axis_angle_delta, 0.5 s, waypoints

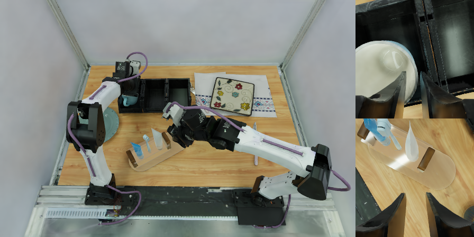R 180 29 228, 37 67 -64, 88 -48 0, 25. L 479 240 100, 62 -14 -77, -21 -98 1, 19. Camera -167 10 952, 50 2 -86, 1 -100 -1

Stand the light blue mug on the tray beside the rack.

right position: -2.7 -6.6 -0.8; rotation: 0.78 -0.62 0.10 6.4; gripper: 3.0
left position: 0.9 -0.1 0.6; rotation: 0.15 -0.98 -0.10 1.2; gripper: 0.0
